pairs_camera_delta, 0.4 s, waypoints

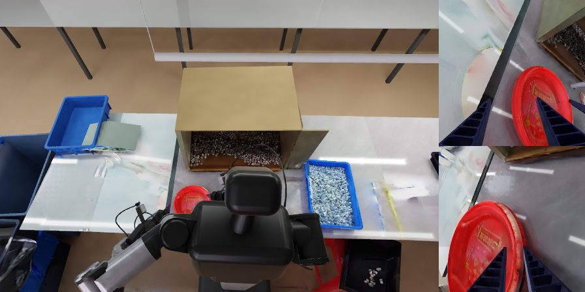R -54 265 1351, -69 -1 73, 73 0 69, 24. L -281 321 1274, 20 -38 90, 74 -55 -39, 63. Camera 1327, -2 -53 -85

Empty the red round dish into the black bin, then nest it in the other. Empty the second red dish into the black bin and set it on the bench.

R: position x=+4 y=-3 z=-2 rotation rx=-0.1 ry=+0.1 rz=+0.0 grip=+1 | L: position x=+0 y=+0 z=+0 grip=+1
